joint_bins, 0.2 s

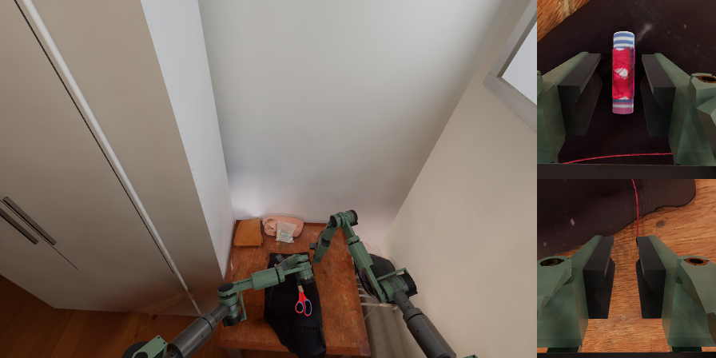R joints 163 -91 -97 -37 23 102 -54, 599 -110 60, 2 13 -99, 98 -19 -1, 14. L joints 23 109 -31 -49 -27 100 -109, 556 76 27, 32 27 -91, 64 -77 0, 25. Camera -73 78 1299, 70 5 -71, 6 -100 -1

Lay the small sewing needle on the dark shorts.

125 128 127 131 128 119 127 44 126 125 135 127 120 127 125 100
